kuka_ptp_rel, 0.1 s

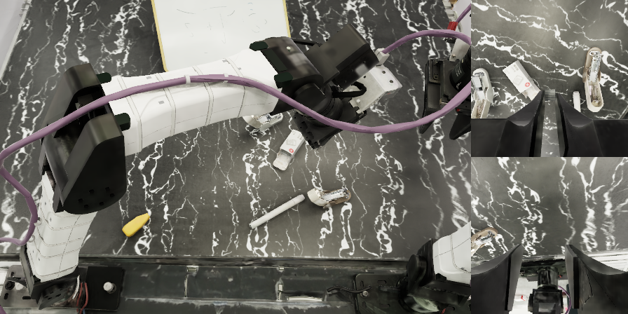R joints -11 95 80 -71 -1 0, 272 -355 131, 7 0 -100, -18 -98 -1, 49. L joints -61 120 108 -44 2 3, 246 -143 129, 24 -49 -84, -91 -42 -1, 11. Camera -108 7 707, 47 0 -88, 2 -100 1

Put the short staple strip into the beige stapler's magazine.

R: GRIP(49.9)
L: PTP_REL {A1 -1.37, A2 2.15, A3 3.65, A4 -1.72, A5 -0.19, A6 -0.10}
L: GRIP(8.6)
